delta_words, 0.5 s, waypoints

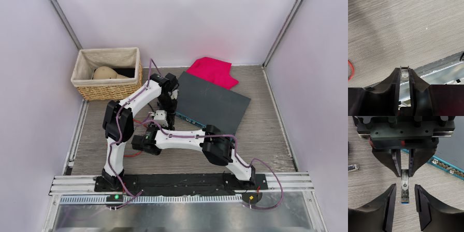R -45 828 412, 26 40 88, 95 -27 -17, 28. L -34 844 453, 27 95 -14, 94 -29 -16, 12. Camera 951, -2 87 50, 100 3 0

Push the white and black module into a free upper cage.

R down 4 tipright 1 open 1 L right 2 down 1 away 2 tipaway 0 close 12
